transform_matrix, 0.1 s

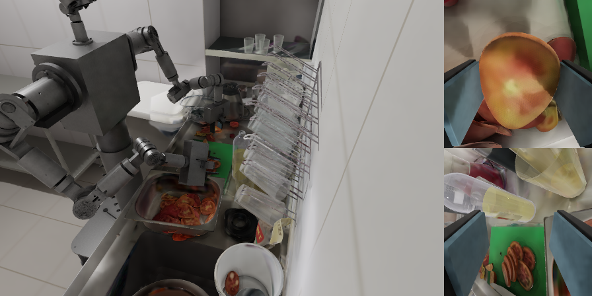R 496 -78 199, 48 66 -58, 7 -69 -72, 46. L 370 362 57, -4 -9 -100, -43 -90 10, 53. Camera 726 -793 888, -21 75 -63, 96 27 0
right matrix: 0.875 0.068 0.479 0.496 -0.307 -0.688 0.658 -0.078 0.374 -0.723 -0.581 0.199; gripper: 0.046
left matrix: 0.902 -0.431 -0.042 0.370 -0.433 -0.898 -0.086 0.362 -0.001 0.095 -0.995 0.057; gripper: 0.053

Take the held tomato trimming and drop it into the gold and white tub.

right matrix: 0.934 0.026 0.357 0.444 -0.273 -0.596 0.755 -0.005 0.232 -0.803 -0.549 0.208
left matrix: 0.901 -0.431 -0.041 0.370 -0.433 -0.897 -0.085 0.362 0.000 0.095 -0.995 0.057; gripper: 0.043
